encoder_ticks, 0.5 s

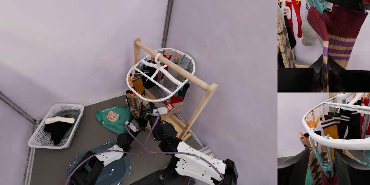R joints 34 46 38 34 37 -11, 306 -237 382, 94 -11 32, -8 -99 -9, 44. L joints -61 130 82 79 5 -3, 293 -248 267, 34 -79 51, -92 -40 1, 4. Camera -59 -41 916, 63 -26 -73, -38 -92 0
2434,2571,2475,2431,2471,1927,44,1353,3528,2982,2948,2107,2016,4

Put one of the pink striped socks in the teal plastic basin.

2423,2583,2461,2460,2470,1935,12,1353,3528,2982,2950,2103,2016,0
